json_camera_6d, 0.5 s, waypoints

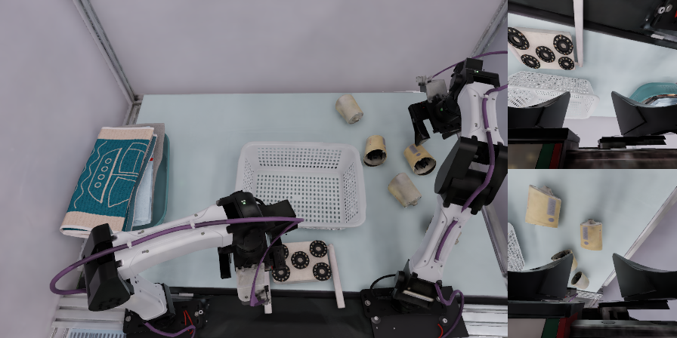R 507 -92 1001, -3 25 97, 96 -25 9, 82. L -9 182 832, 5 53 85, -99 14 -3, 88. Camera 959, -6 -53 -84
{"right": {"position": [0.507, -0.092, 1.001], "rotation": [-0.266, -0.935, 0.234, 0.963, -0.251, 0.094], "gripper": 0.082}, "left": {"position": [-0.009, 0.182, 0.832], "rotation": [0.139, 0.834, -0.534, -0.989, 0.143, -0.033], "gripper": 0.088}}

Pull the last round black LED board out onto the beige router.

{"right": {"position": [0.507, -0.089, 1.003], "rotation": [-0.266, -0.934, 0.239, 0.963, -0.250, 0.098], "gripper": 0.082}, "left": {"position": [-0.009, 0.182, 0.832], "rotation": [0.138, 0.835, -0.533, -0.989, 0.143, -0.031], "gripper": 0.088}}
